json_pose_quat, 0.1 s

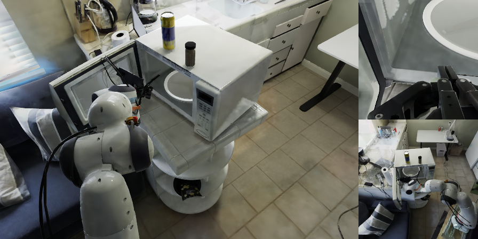R 844 -10 82, 71 -55 -44, -63 -78 -3, 4. Camera -57 -133 864, 66 -2 -75, -3 -100 -1
{"arm": {"position": [0.844, -0.010, 0.082], "rotation": [0.165, 0.799, -0.289, 0.501], "gripper": 0.004}}

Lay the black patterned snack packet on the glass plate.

{"arm": {"position": [0.730, 0.012, 0.082], "rotation": [0.155, 0.783, -0.328, 0.505], "gripper": 0.041}}
